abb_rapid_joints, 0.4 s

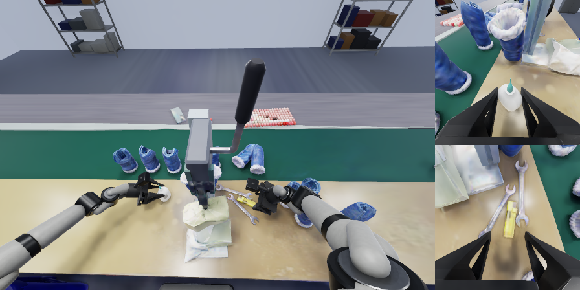R joints -61 47 -92 -54 41 -12 -45, 455 -305 57, 14 45 -88, 96 -29 0, 63. L joints -23 43 -40 -81 23 -7 -48, 489 98 64, 23 -84 -49, -97 -26 0, 42. Camera 172 -161 739, 65 3 -76, 2 -100 -2
T_ROB_R: MoveAbsJ [-60.6,46.9,-91.5,-54.0,40.6,-12.5,-45.0], vmax, fine, tool0;
T_ROB_R: g_MoveTo 63.5;
T_ROB_L: MoveAbsJ [-23.0,42.9,-40.5,-81.3,23.3,-6.7,-48.5], vmax, fine, tool0;
T_ROB_L: g_MoveTo 42.0;

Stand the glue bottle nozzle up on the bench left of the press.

T_ROB_R: MoveAbsJ [-59.4,46.6,-91.1,-53.6,41.1,-11.8,-43.6], vmax, fine, tool0;
T_ROB_R: g_MoveTo 43.7;
T_ROB_L: MoveAbsJ [-23.0,42.9,-40.6,-81.1,23.3,-6.5,-48.7], vmax, fine, tool0;
T_ROB_L: g_MoveTo 0.0;
